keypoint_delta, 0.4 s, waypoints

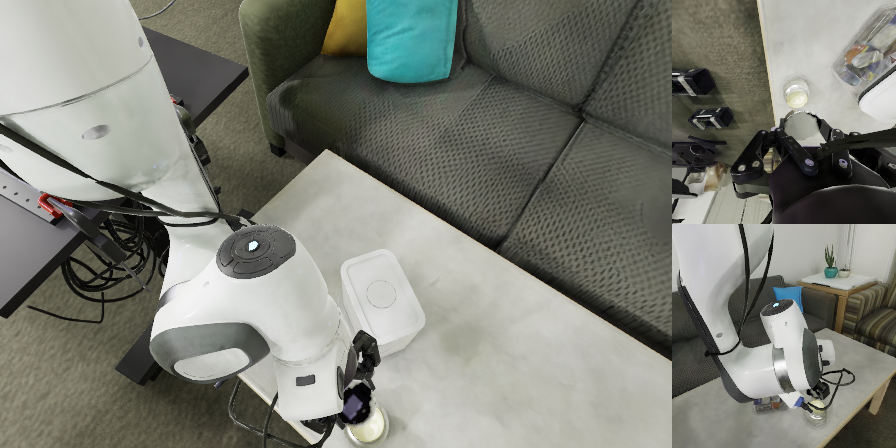R 25 637 85, 28 93 -25, 67 0 74, 63. Camera 814, 0 85 52, 100 0 0

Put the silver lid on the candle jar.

R506509495533499528477500470
